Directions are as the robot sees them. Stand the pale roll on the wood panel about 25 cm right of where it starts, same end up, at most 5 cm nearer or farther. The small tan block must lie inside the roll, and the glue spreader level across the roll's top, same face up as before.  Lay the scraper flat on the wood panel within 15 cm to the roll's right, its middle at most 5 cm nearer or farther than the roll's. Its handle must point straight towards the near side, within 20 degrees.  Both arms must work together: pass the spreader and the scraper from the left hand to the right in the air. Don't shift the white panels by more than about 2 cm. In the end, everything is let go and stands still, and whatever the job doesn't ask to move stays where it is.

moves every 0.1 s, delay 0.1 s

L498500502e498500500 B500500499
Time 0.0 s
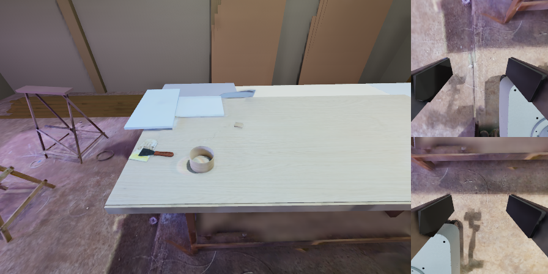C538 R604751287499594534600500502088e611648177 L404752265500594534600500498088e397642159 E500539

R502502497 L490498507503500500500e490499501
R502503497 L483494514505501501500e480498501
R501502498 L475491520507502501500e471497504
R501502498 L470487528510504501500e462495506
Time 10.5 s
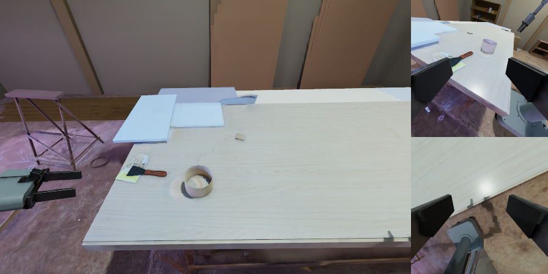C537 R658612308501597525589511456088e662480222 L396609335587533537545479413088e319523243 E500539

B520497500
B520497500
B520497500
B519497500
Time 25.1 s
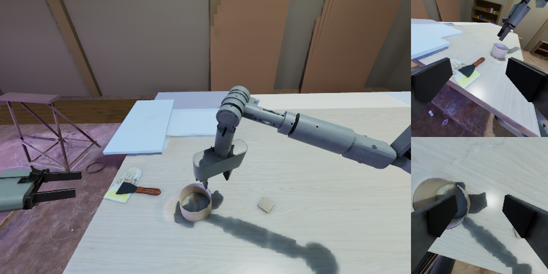C537 R504620341494598519591498542075e594552301 L394609335587533537544479413088e318523243 E500538

R495499493497499501500e496502500
hold
hold
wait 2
R497504501500500500491
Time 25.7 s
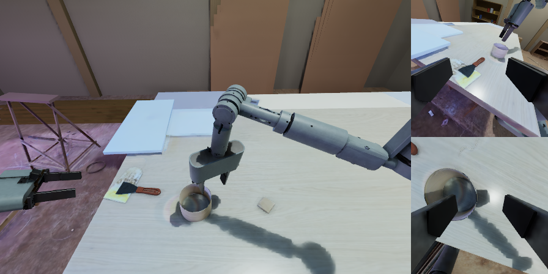C537 R503620339493598516591499542075e591554301 L394609335587533537544479413088e318523243 E500538

R495509502500500499491
R495511501500499499487
R496511500500499500489
R497512500500500500487
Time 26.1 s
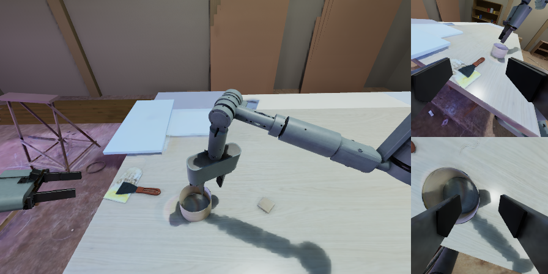C537 R501624339493598516590499543059e589555301 L394609335587533537544479413088e318523243 E500538

R498512501500500500489
R499512500500500500487
R499512500500500500489
R499512500500500500487
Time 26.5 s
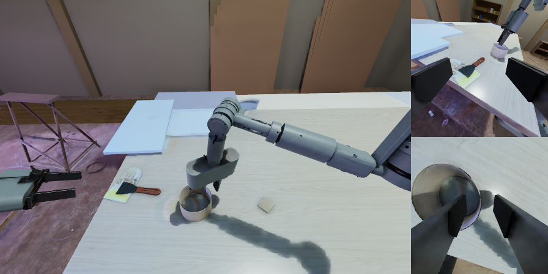C537 R500629340493598516590499543041e589558301 L394609335587533537544479413088e318523243 E500538

R500511500500500500489
R500507500
R500504500500500500489
R500504500500500500490
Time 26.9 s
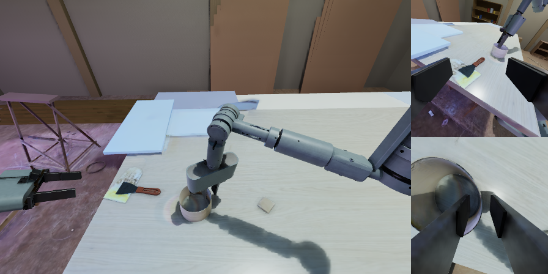C537 R500632340493598516590499543025e589560301 L394609335587533537544479413088e318523243 E500538

R500502500500500500475
R500500500500500500477
R500500500500500500494
hold
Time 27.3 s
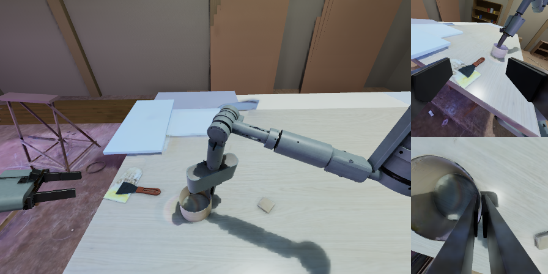C537 R500633340493598516590499543005e589560301 L394609335587533537544479413088e318523243 E500538

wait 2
R500497500
R500494500
R500491500
R500489500
R499488500
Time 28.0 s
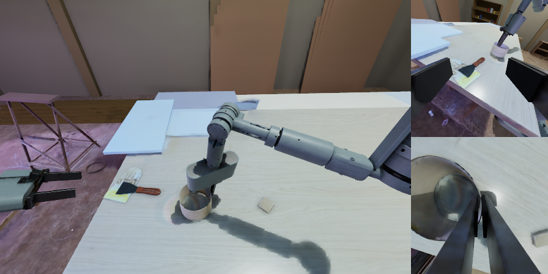C537 R501630340493598516590499543005e589558301 L394609335587533537544479413088e318523243 E500538

R499488500
R500489500
R500489500
R500493501
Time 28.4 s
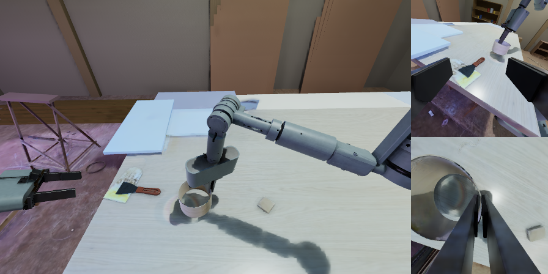C537 R501625340493598516590499543005e589556301 L394609335587533537544479413088e318523243 E500538

R500498501
hold
hold
R508500503501499499496e508496501
R531499511503498499496e528484501
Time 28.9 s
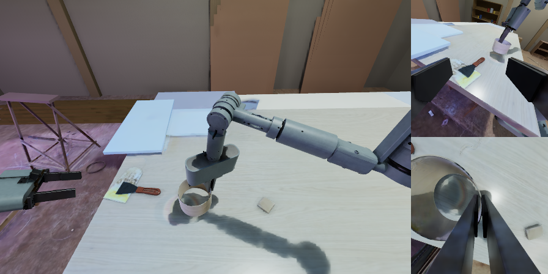C537 R501624340493598517590499544005e594552301 L394609335587533537544479413088e318523243 E500538

R560499519504497498496e555469499
R586499519503497497496e572457492
R601500509501499497496e582453481
R604500498499502499496e582454471
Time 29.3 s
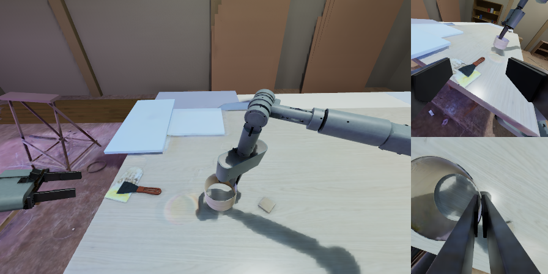C537 R534625346495598520588495548005e617539296 L394609335587533537544479413088e318523243 E500539

R595501487497504501496e574460464
R574502483497505502496e558471466
R544501487498504502496e534483477
R518500495e513493490
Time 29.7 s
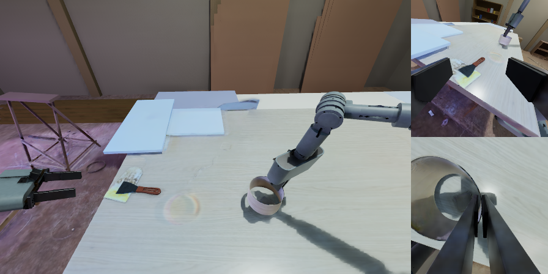C537 R565626339494599516591499542005e640526286 L395609335587533536544479413088e318523243 E500539

R504500500
hold
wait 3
R500504501
R500508502
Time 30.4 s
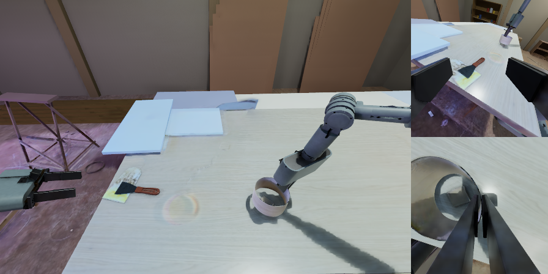C537 R565626340493599516590500543005e643525284 L394609335587533537544479413088e318523243 E500539

R499509502
R499509502
R500509501
R500510501
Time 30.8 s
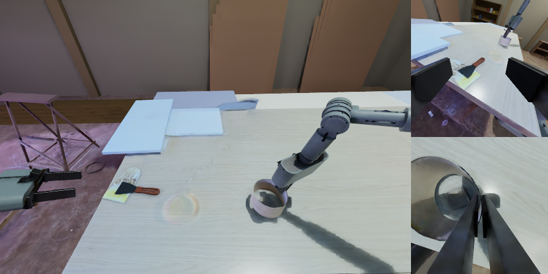C537 R565629340493599516590500543005e642527285 L394609335587533537544479413088e318523243 E500539

R500509500
R500507500
R500505500
R499504500
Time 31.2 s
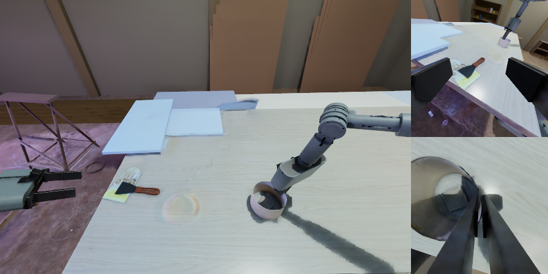C537 R565633340493599516590500543005e642529286 L394609335587533537544479413088e318523243 E500539

R499502500500500500517
R500501500500500500517
R500500500500500500507
hold
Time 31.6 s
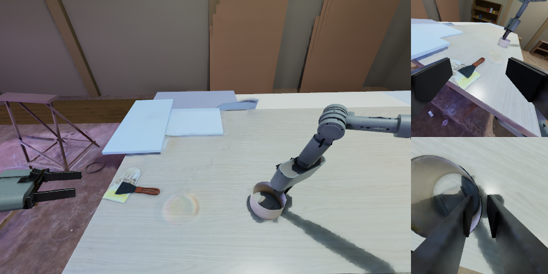C537 R565633340493599516590500543021e642529286 L394609335587533537544479413088e318523243 E500539

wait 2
R500495500500500500505
R500489500500500500505
R500487501500500500516
R499487501500500500515
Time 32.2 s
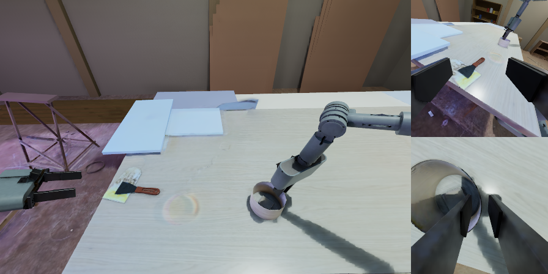C537 R565630340493599516590500543037e642527285 L394609335587533537544479413088e318523243 E500539

R499487501500500500518
R500486501500500500515
R500486500501500500518
R499487500501499500515
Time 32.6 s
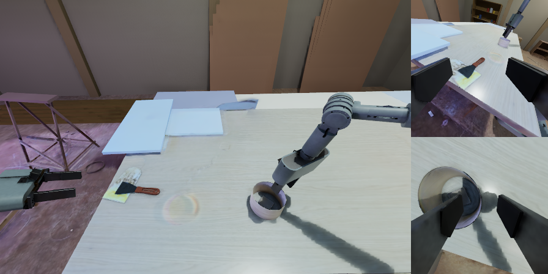C537 R565624341493598516590499543066e642525285 L394609335587533537544479413088e318523243 E500539

R499492501
R500498501
hold
hold
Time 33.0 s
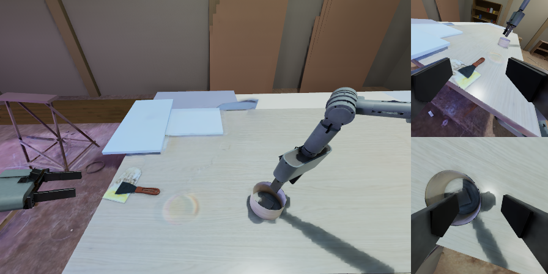C537 R565622340493598516590499543070e642524284 L394609335587533537544479413088e319522245 E500539

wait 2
L499503502500502503500e504497506
L499509508500507510500e513489519
L503518515501513518500e526483536
L515525522502518524500e539482551
L533532525502523526500e551489562
